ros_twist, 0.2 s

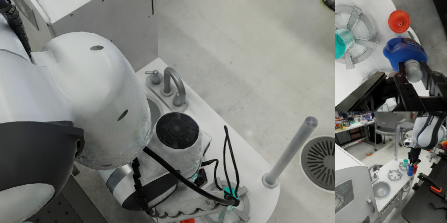R 506 -69 136, 1 0 -100, -91 42 -1, 24. Camera 323 -274 1052, 29 37 -88, 79 -61 0

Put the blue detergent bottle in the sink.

twist: {linear: {x: 0.042, y: 0.137, z: 0.122}, angular: {x: 0.00, y: 0.00, z: 0.00}}
gripper: {position: 0.000}
